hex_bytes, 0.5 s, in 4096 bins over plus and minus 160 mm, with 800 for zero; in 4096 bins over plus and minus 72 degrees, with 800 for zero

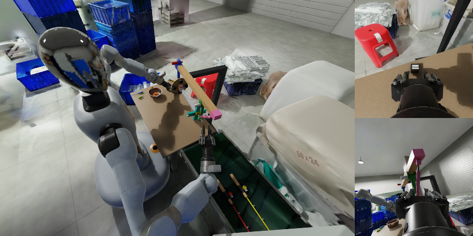R 163 636 481, 2 -37 93, 96 26 8, 28. L -22 887 1102, 69 72 9, 14 -1 -99, 43. Camera 1304, 0 76 65, 100 0 0

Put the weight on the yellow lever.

800800800800800800B927E37F383880080080091C
